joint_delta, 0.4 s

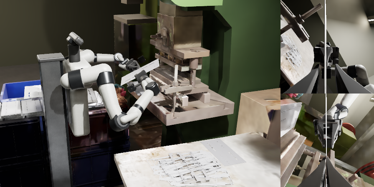R joints -10 31 -14 -130 -68 -56 -7, 385 55 338, 12 99 -3, -49 9 87, 1. L joints -15 76 -6 -110 109 52 -62, 428 173 355, 13 -98 17, -49 9 87, 24. Camera -335 -1691 915, 36 87 -34, 92 -38 0

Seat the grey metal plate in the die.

R502498501499497498507499 L509513526541449516414501
